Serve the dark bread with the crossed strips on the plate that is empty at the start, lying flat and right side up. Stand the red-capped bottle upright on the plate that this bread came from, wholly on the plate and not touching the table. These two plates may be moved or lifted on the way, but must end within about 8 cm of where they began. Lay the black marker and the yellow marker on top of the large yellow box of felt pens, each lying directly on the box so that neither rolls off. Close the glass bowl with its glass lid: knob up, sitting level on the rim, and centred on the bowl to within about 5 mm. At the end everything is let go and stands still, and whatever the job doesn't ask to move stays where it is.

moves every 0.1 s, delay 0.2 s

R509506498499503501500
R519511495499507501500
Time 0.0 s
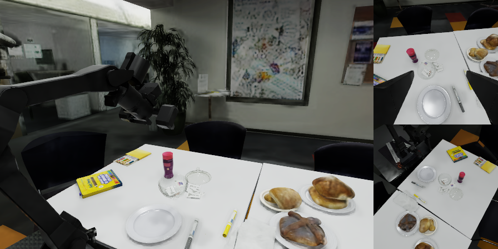C516 R479548418542565564583501444086

R535521491498512502500
R545526489497515503500
R553532486497518504500
R555533486497518504500
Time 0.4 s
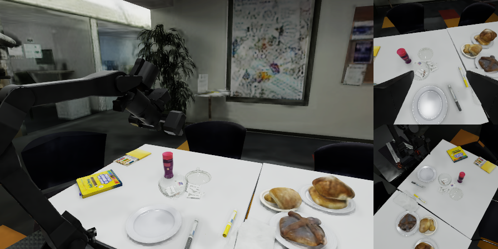C516 R490556414549568555574501433086

R556534485497517504500
R556534485497516505500
R556534485498515505500
R557533485498515504500
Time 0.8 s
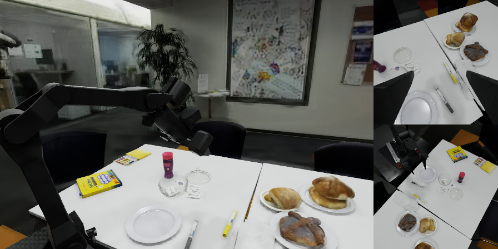C516 R512570408556573539556501417086

R557533486497514504500
R557533485497514504500
R556532485498513504500
R556532486499512504500
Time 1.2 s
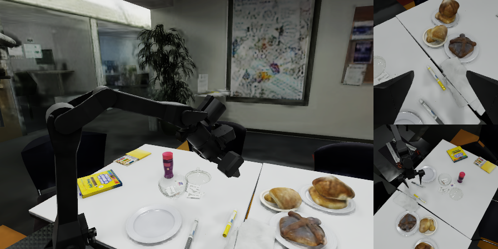C516 R534584401557578525539501408086

R557532485499511505500
R556532485498510505500
R551529486498509504500
R548526488499509503500
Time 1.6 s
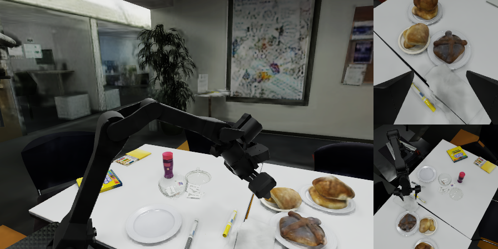C516 R556597394555582514524501403086

R535519491499507503500
R525513494500504502500
R512505497
R504502499
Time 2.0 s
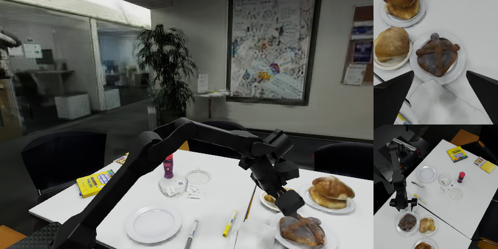C516 R571606389552585508514500401086

hold
hold
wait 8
R506508503500500499460
R513515504500500498460
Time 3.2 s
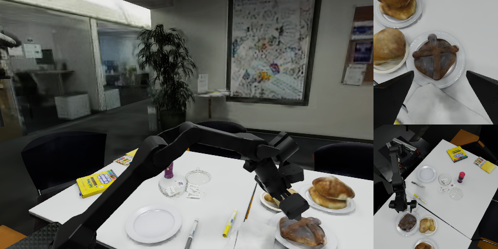C516 R572607389552585508514500401086

R517523507500500498463
R518527507500500498485
R514522505500500498506
R509517503
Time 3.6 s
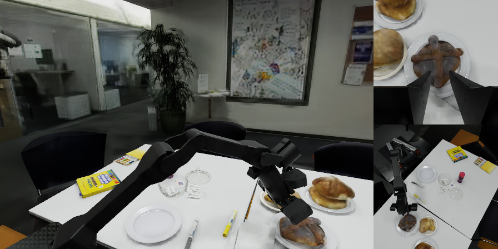C516 R578615391554583508514500401036

R506512502
R504511502
R503511500
R502511500
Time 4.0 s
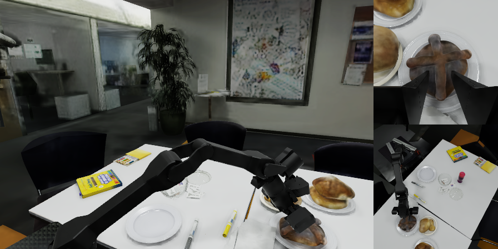C516 R580621392555583508514500401036

R502505500500500500470
R500503501500500500470
R501500500500500500484
hold
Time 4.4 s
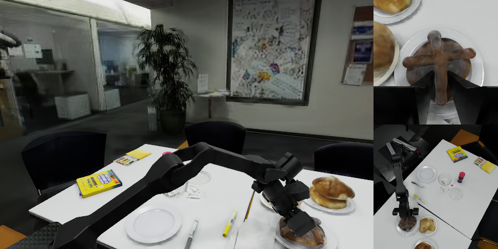C516 R581624392555583508514500401010

hold
hold
hold
hold
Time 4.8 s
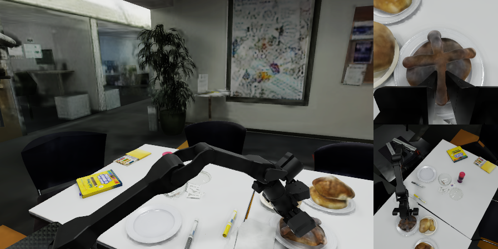C516 R581624392555583508514500401010

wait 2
R498489499
R497477499
R487465500
R479456500500498499490
R458468504500494500490
R443482505500492500490
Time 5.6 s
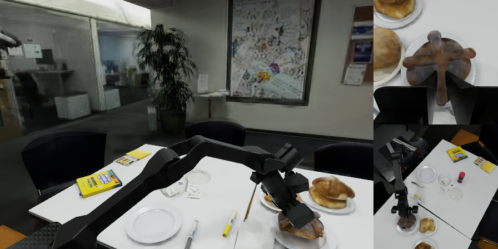C516 R576612392555583508515500401010

R432495506499490501490
R430499508499488500490
R430500507500487500490
R430501506500487500490
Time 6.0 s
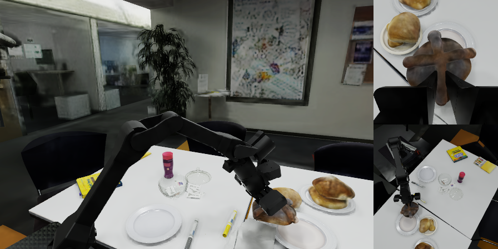C516 R552607395553584515528499404010

R430500506500486500490
R430499507500485500490
R429499508499484500490
R429500508499483500490
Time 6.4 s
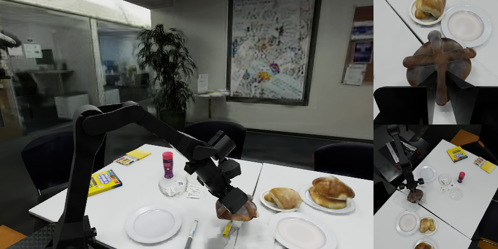C516 R524606399548584525546500411010

R430499507500481500490
R429499508501479500490
R429500508500477499490
R428501507500476499490
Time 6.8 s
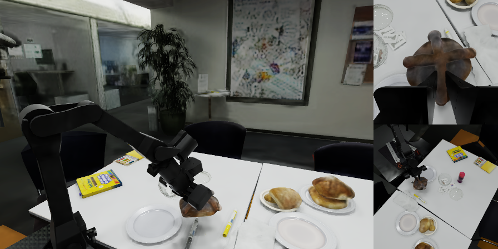C516 R496605403540584537567500426010

R438511506500481500490
R448522505500486500490
R467524503500493500490
R481522502
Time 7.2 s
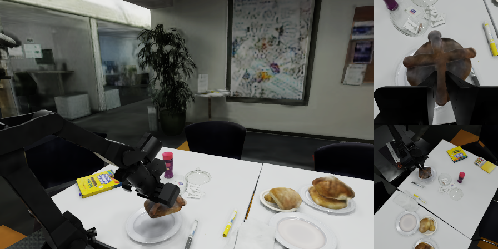C516 R470610406529584546585500447010

R492512501
R497504500
hold
hold
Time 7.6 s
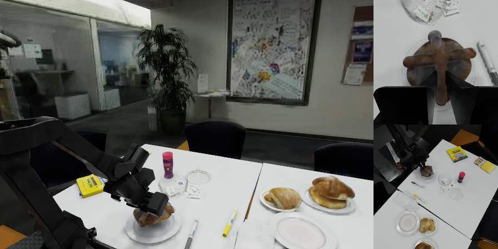C516 R466615406528584547586500449010

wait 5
R500509501
R500517501
R499520500
R499517500
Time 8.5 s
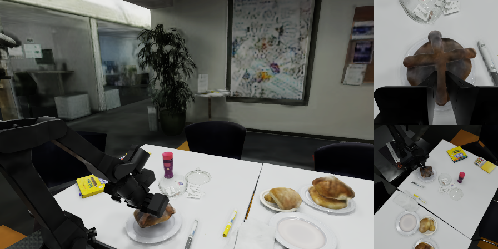C516 R466618407528584547586500449010

R499512500
R499509500
R500505500500500500524
R500503500500500500524
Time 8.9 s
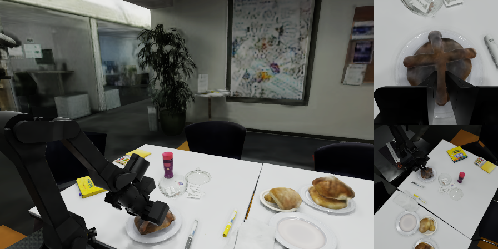C516 R465623407528584547586500449010

R500501500500500500521
R499502499
R500501499
hold
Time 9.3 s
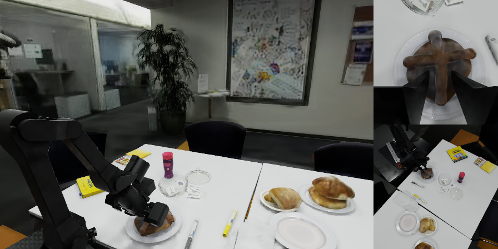C516 R466624407528583547586499449035

hold
hold
hold
R499488499
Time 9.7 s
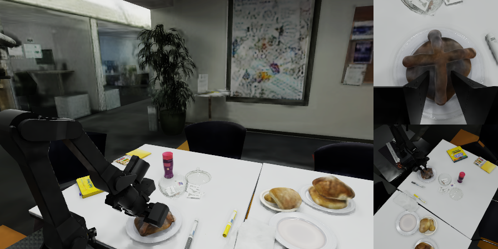C516 R466624407529583547586499449034

R497475497
R498466518502497499540
R499464538504494498540
R502471559507492497538
R504482566507492498517
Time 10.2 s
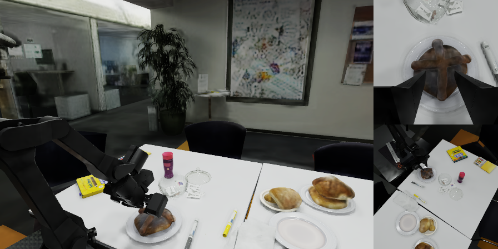C516 R465612413527582551588499453069

R504486571507492498500
R504485572507493497500
R504485571507494497500
R505485571507495497500
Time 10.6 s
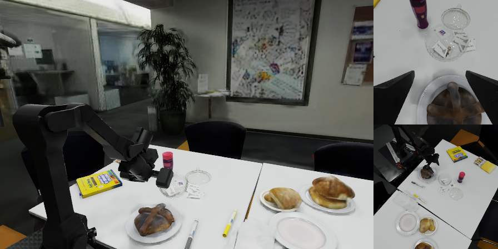C516 R468606441525576560592500462085

R504486567507496498500
R504486563506497498500
R503490546505498499500
R503493532503499499500
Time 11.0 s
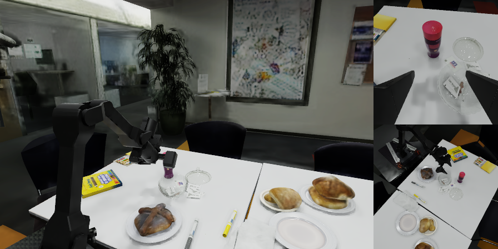C516 R471602468523569568595500468085

R501498514
R500499505
hold
hold
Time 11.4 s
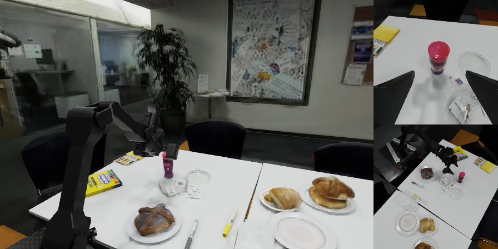C516 R471600475523567570595500469085

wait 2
R502507509500500500491
R506513518500500500491
R507518526500500501495
R507520529501500501505
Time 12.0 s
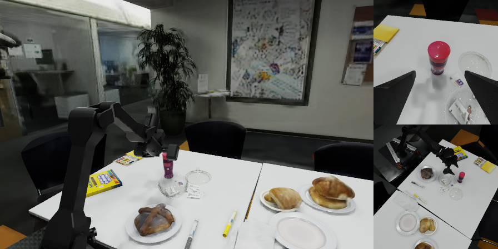C516 R473603479523568570595500469070

R507518525
R506515520
R505512517
R504511515
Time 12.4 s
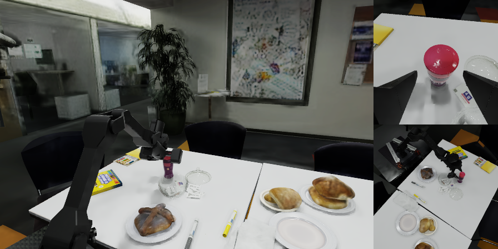C516 R476611488523567570595500469076

R503508508500500500462
R500503503500500500462
R499500501500500500476
R500500501500500500492
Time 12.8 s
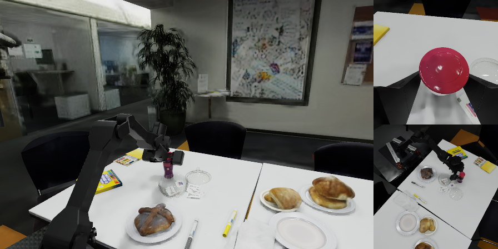C516 R477614492523567570595500469047

R500499501500500500492
R500499501500500500492
hold
hold
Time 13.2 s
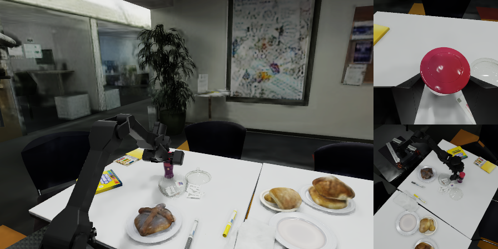C516 R477614492523568570595500469047

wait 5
R499488499
R500477498
R500461497
R500451496
R515455484500503500490
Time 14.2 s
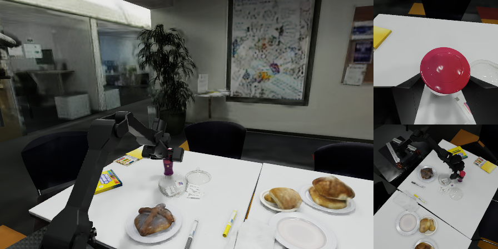C516 R477607492523568570595500469047

R530464473500507500490
R547482461500511500490
R553494456500513500490
R554500455500513500490
